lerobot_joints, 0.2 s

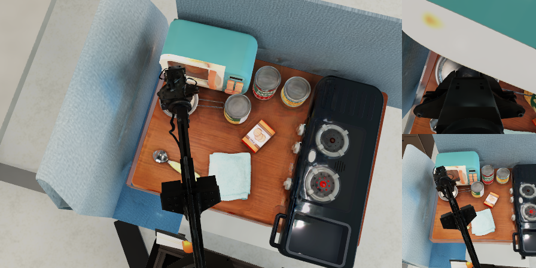R joints 24 44 -34 1 75 -2, 423 189 48, 1 1 -100, 42 -91 0, 30. Camera 147 46 1039, 20 6 -98, 28 -96 -1
{"j1.pos": 24.0, "j2.pos": 43.9, "j3.pos": -33.6, "j4.pos": 1.0, "j5.pos": 75.2, "j6.pos": -2.0, "grip.pos": 59}

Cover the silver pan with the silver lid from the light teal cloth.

{"j1.pos": 24.2, "j2.pos": 43.7, "j3.pos": -33.8, "j4.pos": 1.0, "j5.pos": 75.4, "j6.pos": -1.9, "grip.pos": 63}
